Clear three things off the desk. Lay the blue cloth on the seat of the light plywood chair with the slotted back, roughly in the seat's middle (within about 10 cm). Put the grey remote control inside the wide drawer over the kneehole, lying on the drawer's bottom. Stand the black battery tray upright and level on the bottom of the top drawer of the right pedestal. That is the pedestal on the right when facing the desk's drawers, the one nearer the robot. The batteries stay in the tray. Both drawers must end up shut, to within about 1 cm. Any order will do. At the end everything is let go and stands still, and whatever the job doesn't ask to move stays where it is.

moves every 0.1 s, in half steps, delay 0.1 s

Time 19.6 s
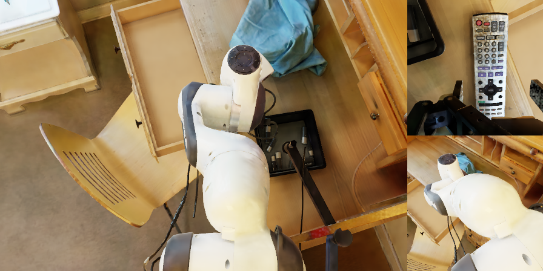C575 R522799355501600510401500512081e512677244

hold
hold
hold
hold
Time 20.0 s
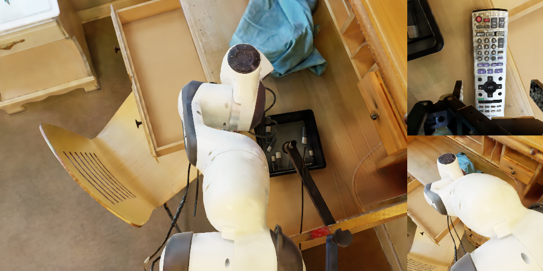C575 R522799356501599510401500511081e512678245

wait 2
R500508500
R500516500500498500500
R500536503
R502550507500496500500
R502548510
R501546511
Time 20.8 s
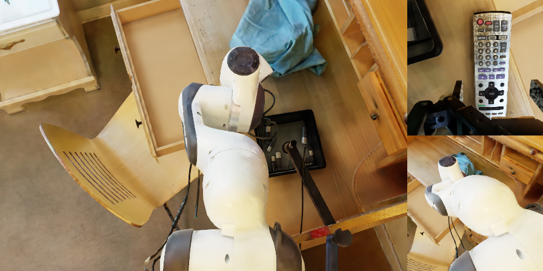C575 R522804355501600509400500510081e512680246

R501540511
R501532511
R502526510
R502522510
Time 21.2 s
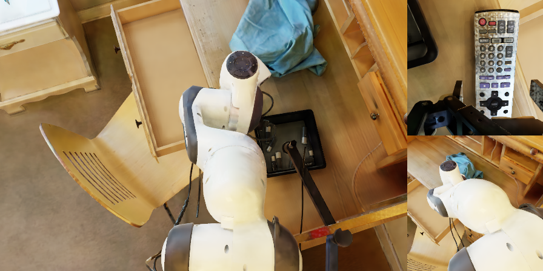C575 R522810356501600509400501510080e512684249

R501520508
R501518508
R501518508
R501516508
